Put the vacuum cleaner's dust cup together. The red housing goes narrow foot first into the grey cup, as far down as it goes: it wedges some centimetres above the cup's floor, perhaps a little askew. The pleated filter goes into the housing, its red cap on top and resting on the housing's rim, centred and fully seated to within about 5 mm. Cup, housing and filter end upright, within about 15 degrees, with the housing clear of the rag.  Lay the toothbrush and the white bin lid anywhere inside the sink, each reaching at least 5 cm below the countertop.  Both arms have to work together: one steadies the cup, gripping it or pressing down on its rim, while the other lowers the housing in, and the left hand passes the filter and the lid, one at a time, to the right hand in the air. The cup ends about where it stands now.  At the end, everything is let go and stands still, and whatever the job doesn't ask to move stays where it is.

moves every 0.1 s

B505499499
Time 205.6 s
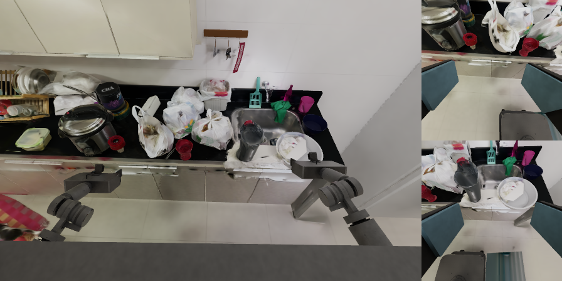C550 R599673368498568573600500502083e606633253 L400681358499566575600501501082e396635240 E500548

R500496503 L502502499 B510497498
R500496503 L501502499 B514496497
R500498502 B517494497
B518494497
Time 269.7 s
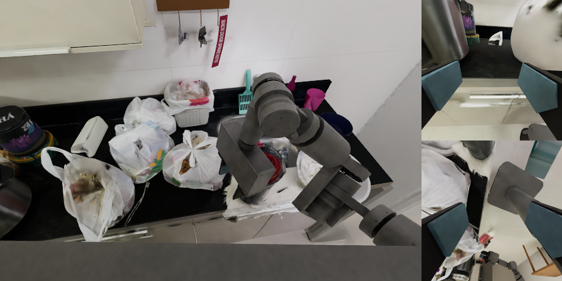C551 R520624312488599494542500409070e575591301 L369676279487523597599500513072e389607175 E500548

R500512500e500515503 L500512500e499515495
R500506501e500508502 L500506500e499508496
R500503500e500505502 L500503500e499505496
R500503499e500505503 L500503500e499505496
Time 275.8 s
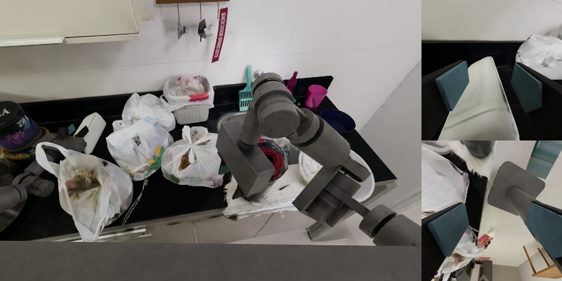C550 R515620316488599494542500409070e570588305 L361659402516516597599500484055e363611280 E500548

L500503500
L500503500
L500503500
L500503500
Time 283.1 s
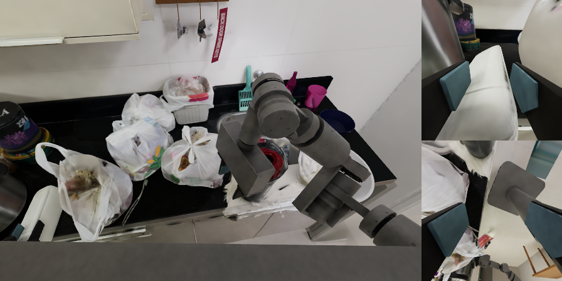C550 R515620316488599494542500409070e570588305 L361666302483520596598502517050e390612185 E500548

L502503490e505497495
L501503495e506500498
L500503498
L501502499
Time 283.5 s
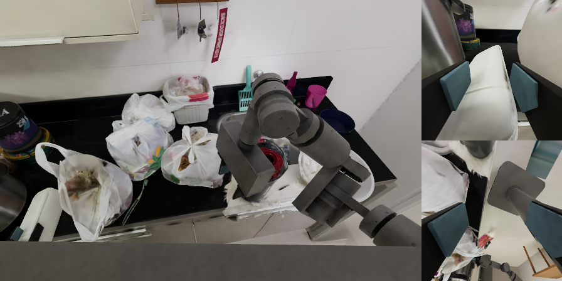C550 R515620316488599494542500409070e570588305 L361666300483520596598502517050e391612184 E500548

L501502499
L500502499
L500502500
L500503500
L500503499
L501502499500500499533
L501502499500500499533
L500502499499500499518
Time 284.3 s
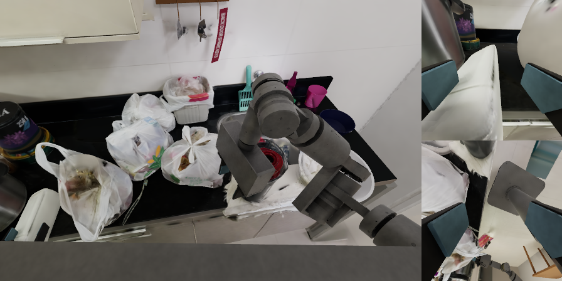C550 R515620316488599494542500409070e570588305 L361666300483520596599502517082e391612184 E500548

L500502500
L500502500
L500502499
L500497499
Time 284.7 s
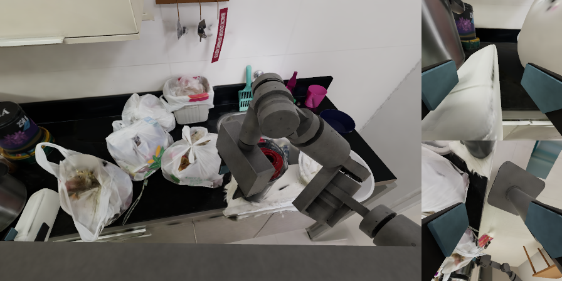C550 R515620316488599494542500409070e570588305 L361666300483520596599502517082e391611183 E500548

L500492500
L500483499
L500476497
L500479484501500500500
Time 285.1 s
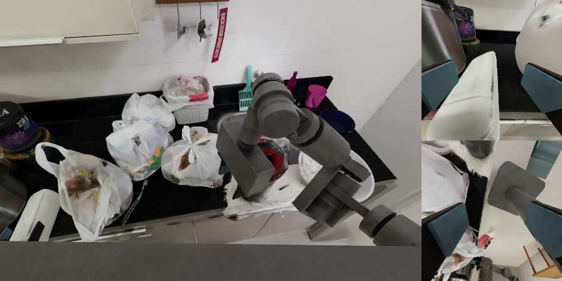C550 R515620316488599494542500409070e570588305 L362659298483522596598500517082e392607179 E500548

L500483473502500500500
L501489468502500500500
L501493467
L501495473501500500500
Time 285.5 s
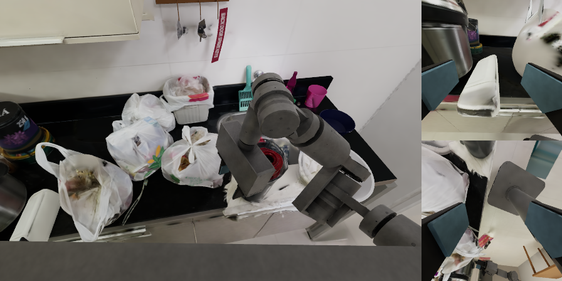C550 R515620316488599494542500409070e570588305 L362653285483519597598500518082e392597172 E500548

L501496478e505488492
L501498486e507494495
L499499491501500500500
L500500496
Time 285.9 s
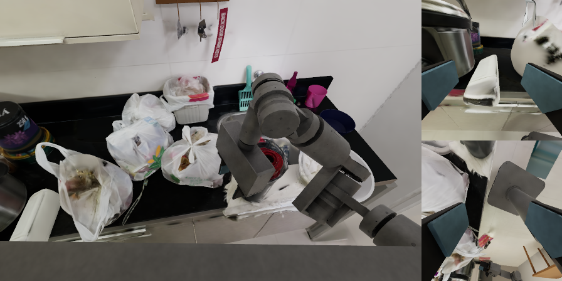C550 R515620316488599494542500409070e570588305 L362652280483517597598499517082e393593169 E500548

hold
hold
hold
L500501499500500498500
L500502499501500496500
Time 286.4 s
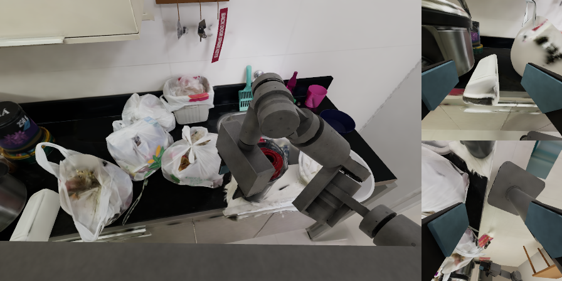C550 R515620316488599494542500409070e570588305 L362653279484517597598497517082e391593169 E500548

L501504498502499491500
L502505496503499485500
L502507495505499480500
L503509494505499477500
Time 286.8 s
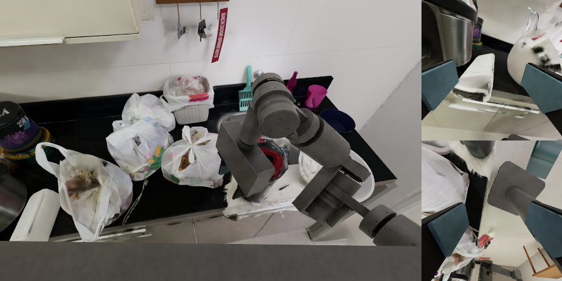C550 R515620316488599494542500409070e570588305 L363655278486515598594471518082e386593171 E500548

L504510494505499475500
L503511494506498474500e485505507
L503511494506499474500e486507508
L503510494506499474500
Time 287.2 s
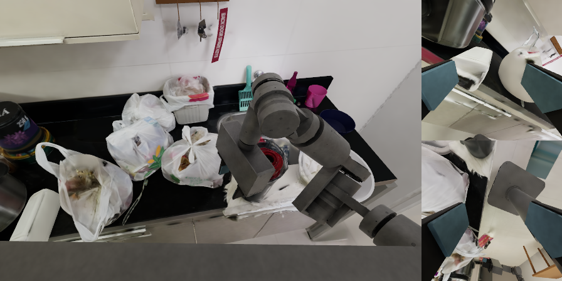C550 R515620316488599494542500409070e570588305 L364659275489511599574435516082e379595174 E500548

L503511495506498474500
L503513496506498474500
L502516497506499474500
L501519499506500474500
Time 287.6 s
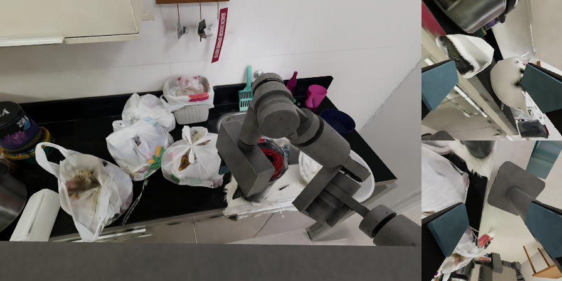C550 R515620316488599494542500409070e570588305 L365665273490506599541409510082e373601180 E500548

L500520500506500474500
L500519501506499474500
L500517506505499478500
L499514510505499482500
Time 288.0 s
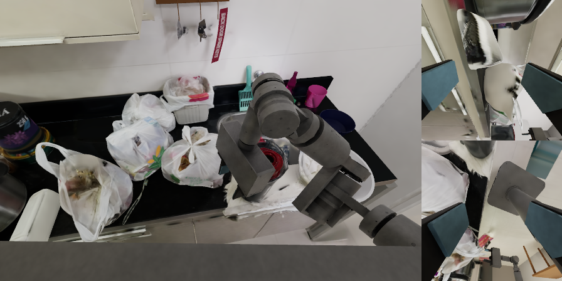C550 R515620316488599494542500409070e570588305 L365672273490502599509400503082e371609188 E500548

L498508521503500491500
L497503531
L496499531
L496499529
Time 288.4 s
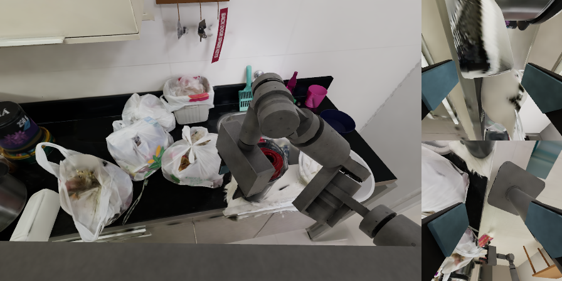C550 R515620316488599494542500409070e570588305 L364674284490500600501400500082e370613194 E500548

L497500524
L498499520
L498499513e503503502
L498500507e503502501
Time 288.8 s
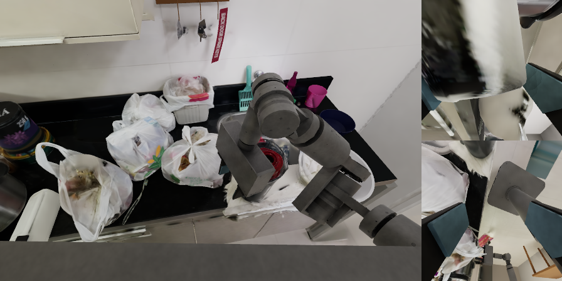C550 R515620316488599494542500409070e570588305 L363674293490500600501400500082e370615197 E500548

L499501503
hold
hold
hold
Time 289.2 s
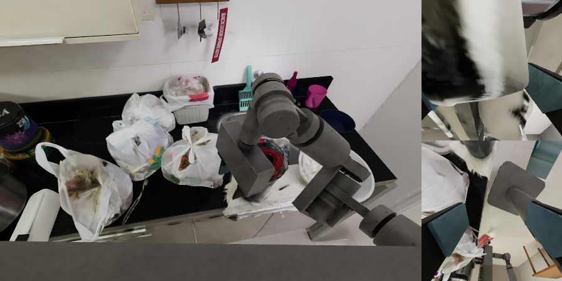C550 R515620316488599494542500409070e570588305 L363674294490499600501400500082e370615198 E500548

L499500500500500499493
L499500500500500499493
L500500500500500500485
L500500500500500500485
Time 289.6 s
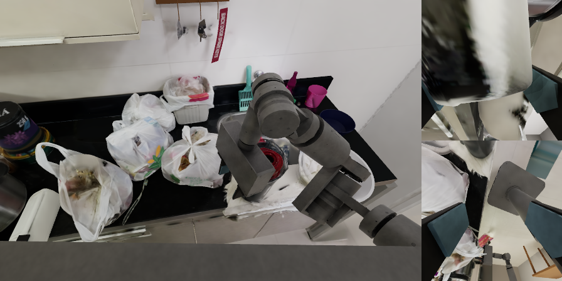C550 R515620316488599494542500409070e570588305 L362674294490500599501400500073e370615198 E500548

L500500500500500500485
L500500500500500500493
L500501500500500500493
L500501500500500500493
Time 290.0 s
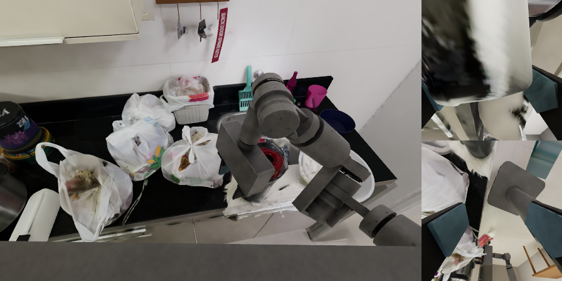C550 R515620316488599494542500409070e570588305 L362674294490500599501400500073e370615198 E500548

hold
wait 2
L501496497
L501492494
L502488482
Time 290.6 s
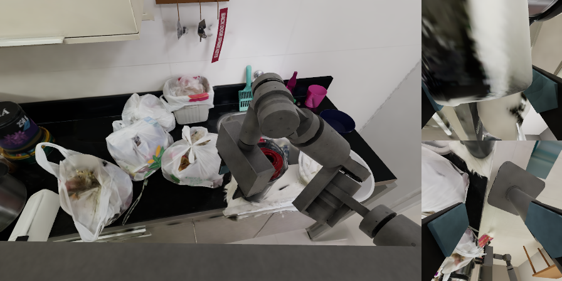C550 R515620316488599494542500409070e570588305 L363672292490500600500400500073e370613195 E500548

L504485473500499500490
L508488459499497500490
L511492448500497500490
L520497447499501500490
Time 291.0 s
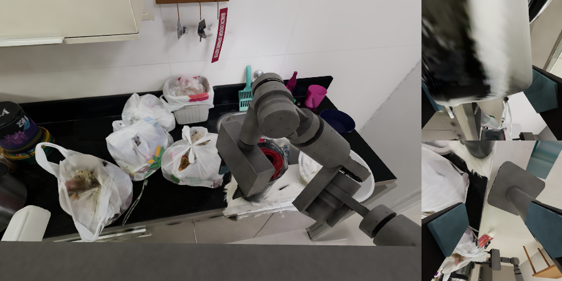C550 R515620316488599494542500409070e570588305 L366666276487499599501400499073e373606185 E500548

L529500450497506500490
L536503455496510499490
L542506459496512499490
L546506463497513500490e511496491
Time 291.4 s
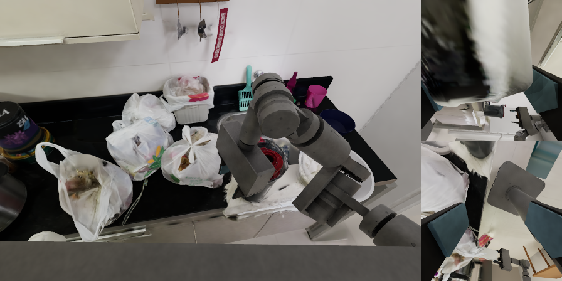C550 R515620316488599494542500409070e570588305 L384667254504504600500400504073e375601179 E500548

L548506467497513500490e511498492
L551505480498518504490
L555504492500524507490
L556502502502526508490
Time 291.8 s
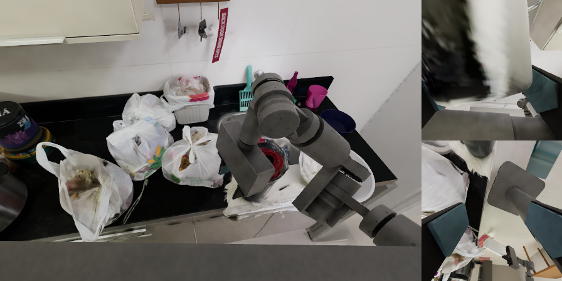C550 R515620316488599494542500409070e570588305 L408669246534508594510401505073e375601179 E500548

L557502508502527509490
L551500509505523511490
L545498509508520513490
L534498508513513517490
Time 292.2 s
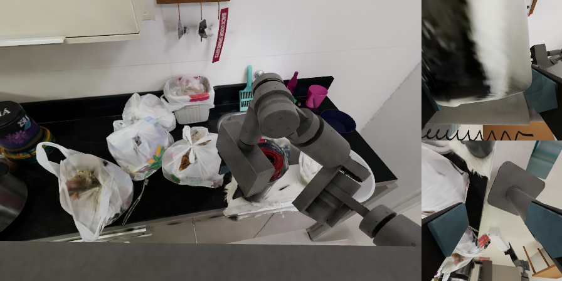C550 R515620316488599494542500409070e570588305 L430669250562509578529405489073e370602182 E500548

L524497507519506519490
L523498507520505519490
L523498507519505520490
L522498507519505520490
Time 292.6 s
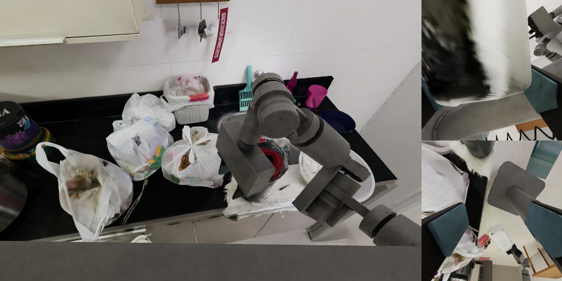C550 R515620316488599494542500409070e570588305 L439669252566507575551423462073e376604181 E500548

L522497507520505519490
L522497507520505519490
L523497507519505519490
L522497509519505519490
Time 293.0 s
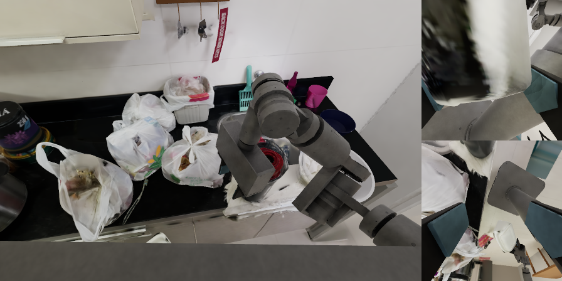C550 R515620316488599494542500409070e570588305 L451667255572505570566462435073e384607180 E500548

L521497510520505520490
L520497511521504519490
L520497513521503518490
L520497515522503517490
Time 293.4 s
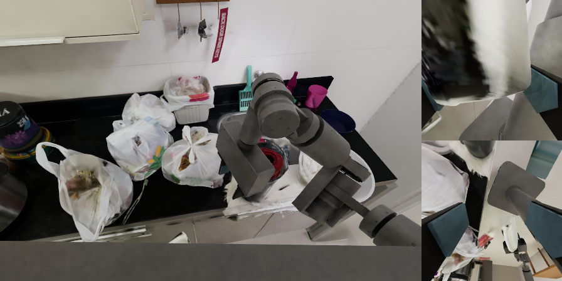C550 R515620316488599494542500409070e570588305 L460666260575504566566506425073e391610181 E500548

L519497516523503516490
L518497518523503516490
L518497518522503516490
L518497519523503517490
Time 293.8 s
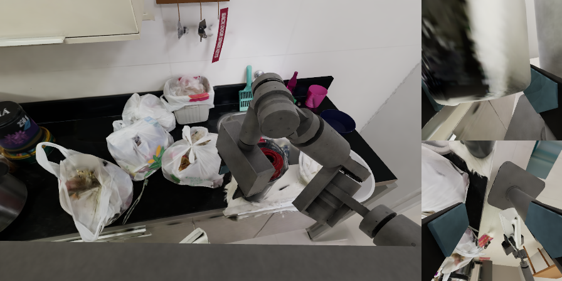C550 R515620316488599494542500409070e570588305 L468664268578500563555548432073e398615185 E500548

L517497520523503516490
L517497520523502516490
L517497520523502516490
L518497519522503516490
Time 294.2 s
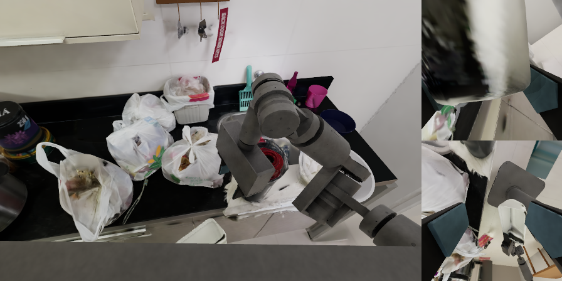C550 R515620316488599494542500409070e570588305 L476663276580499559535581454073e404620190 E500548

L518497519523503517490
L516497518521503515490
L514497517519502513490e501510515
L512498514517502512490e499509513
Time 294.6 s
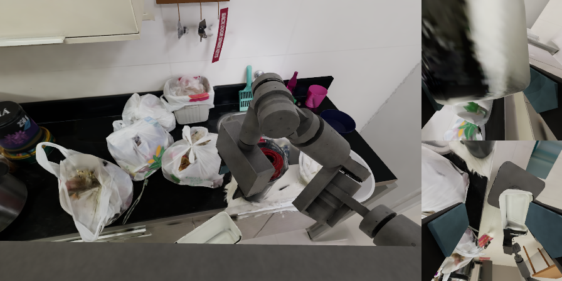C550 R515620316488599494542500409070e570588305 L482662283583499556515597479073e406623195 E500548

L512498511514503510490
L509498510511502508490
L507499508509501506490
L505499505506500504490
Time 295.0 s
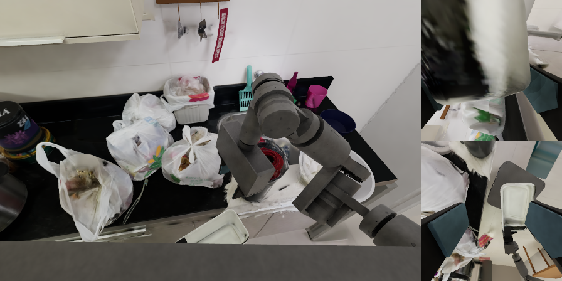C550 R515620316488599494542500409070e570588305 L486662287584500554501600498073e407626199 E500548

L503499503504500502490
Le493503503
Le492502502
hold
